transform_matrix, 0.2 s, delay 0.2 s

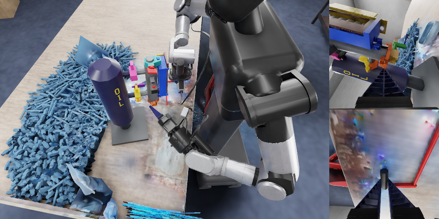R 157 -270 14, -6 -18 -98, 100 -1 -6, 18. L 313 31 212, 59 -80 14, -11 -25 -96, 0. Camera 278 469 887, -3 -53 -85, -100 5 0
right matrix: -0.002 0.998 -0.056 0.157 0.983 -0.008 -0.182 -0.270 -0.183 -0.055 -0.982 0.014; gripper: 0.018
left matrix: -0.803 -0.110 0.586 0.313 -0.547 -0.254 -0.797 0.031 0.237 -0.961 0.144 0.212; gripper: 0.000

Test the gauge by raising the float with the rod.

right matrix: 0.072 0.997 0.001 0.161 0.995 -0.072 -0.069 -0.261 -0.068 0.006 -0.998 0.034; gripper: 0.000
left matrix: -0.804 -0.109 0.585 0.313 -0.546 -0.255 -0.798 0.031 0.236 -0.961 0.145 0.212
